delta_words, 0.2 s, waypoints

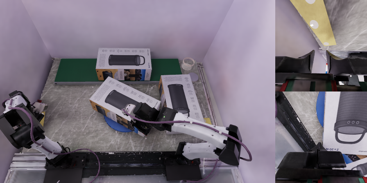R 46 812 306, -46 86 22, 45 2 89, 0. L -555 898 321, -20 97 -11, 94 16 -29, 45. Camera 956, 4 83 55, 100 -5 0

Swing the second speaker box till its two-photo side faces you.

R right 36 up 1 away 19 tipaway 3 cw 9 tipleft 3 L right 3 near 2 tipnear 1 tipright 1 close 1
